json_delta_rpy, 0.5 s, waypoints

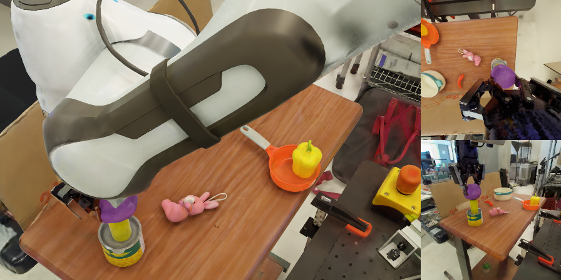R 561 164 143, 0 0 -100, -1 100 0, 54. Camera 218 385 743, 39 -50 -77, -79 -61 0

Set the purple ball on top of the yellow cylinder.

{"arm": {"position": {"x": 2.4, "y": 0.8, "z": 2.1}, "rotation": {"roll": 0.1, "pitch": -0.3, "yaw": 0.0}, "grip": 0.16}}
